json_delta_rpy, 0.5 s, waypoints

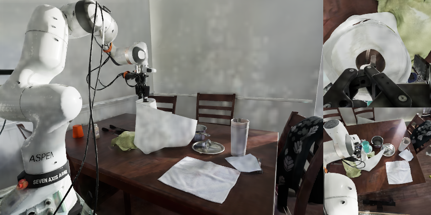R 600 269 289, -2 -2 -100, 19 98 -2, 58. Camera -118 -631 478, 68 70 -20, 71 -70 -3

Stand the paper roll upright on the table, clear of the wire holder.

{"arm": {"position": {"x": -1.1, "y": 0.3, "z": -10.5}, "rotation": {"roll": 0.9, "pitch": -1.1, "yaw": 0.0}, "grip": 0.54}}
